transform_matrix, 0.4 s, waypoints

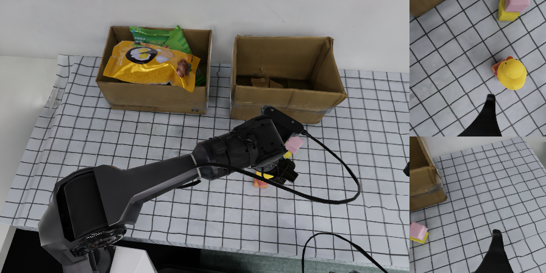R 221 -362 297, 69 -22 -69, -29 -96 2, 55. L 237 -73 185, 22 -21 -95, -54 -84 6, 65. Camera 2 41 787, 43 4 -90, 11 -99 1
right matrix: 0.662 -0.290 0.692 0.221 -0.185 -0.957 -0.224 -0.362 0.727 0.020 -0.687 0.297; gripper: 0.055
left matrix: 0.814 -0.539 0.216 0.237 -0.500 -0.840 -0.211 -0.073 0.295 0.064 -0.953 0.185; gripper: 0.065

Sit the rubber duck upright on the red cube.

right gripper: 0.056
left matrix: 0.805 -0.548 0.230 0.234 -0.502 -0.834 -0.230 -0.069 0.318 0.069 -0.946 0.196; gripper: 0.066
